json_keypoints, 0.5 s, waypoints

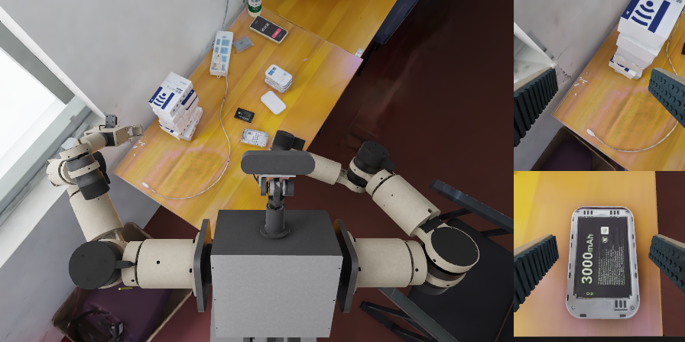R 458 -100 26, 54 -28 -79, -47 -88 -1, 75. L 410 447 291, 57 1 -82, 2 -100 1, 76. Camera -20 50 1215, 30 -1 -95, 0 -100 1
{"right": {"points": [392.8, -66.4, 120.8, 480.1, -57.8, 26.0, 435.3, -142.0, 25.1]}, "left": {"points": [341.8, 445.7, 389.8, 411.2, 398.8, 291.4, 409.0, 494.4, 290.8]}}

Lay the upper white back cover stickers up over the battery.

{"right": {"points": [451.2, -87.1, 163.8, 528.7, -28.3, 78.9, 537.4, -123.4, 74.8]}}
